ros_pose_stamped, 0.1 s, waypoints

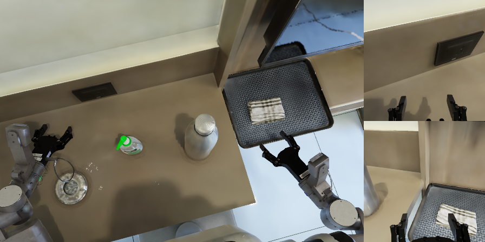R 263 -319 162, 91 31 -27, 31 -95 -4, 70. L 457 310 172, 79 -31 -54, -34 -94 3, 70. Camera 169 -10 1022, 25 -6 -97, -24 -97 0
right_pose: {position: {x: 0.2628, y: -0.3189, z: 0.1625}, orientation: {x: -0.788, y: -0.112, z: -0.595, w: 0.113}}
right_gripper: {position: 0.0702}
left_pose: {position: {x: 0.4569, y: 0.3099, z: 0.1715}, orientation: {x: 0.864, y: -0.144, z: 0.472, w: 0.098}}
left_gripper: {position: 0.0702}

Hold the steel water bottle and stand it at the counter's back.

right_pose: {position: {x: 0.2774, y: -0.3102, z: 0.1685}, orientation: {x: -0.779, y: -0.138, z: -0.597, w: 0.130}}
left_pose: {position: {x: 0.4471, y: 0.2711, z: 0.2215}, orientation: {x: 0.815, y: -0.196, z: 0.526, w: 0.141}}
